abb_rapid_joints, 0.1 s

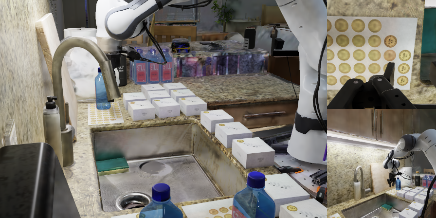R joints -28 32 -11 -93 11 125 -32, 554 -413 93, 4 3 -100, 18 98 3, 40. Camera 875 772 459, -39 -87 -32, -91 41 0
MoveAbsJ [-28.0,32.1,-11.4,-92.7,10.5,125.0,-31.8], vmax, fine, tool0;
g_MoveTo 40.0;

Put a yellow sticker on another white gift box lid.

MoveAbsJ [-26.8,45.7,-10.9,-74.6,9.3,119.5,-26.2], vmax, fine, tool0;
g_MoveTo 39.9;
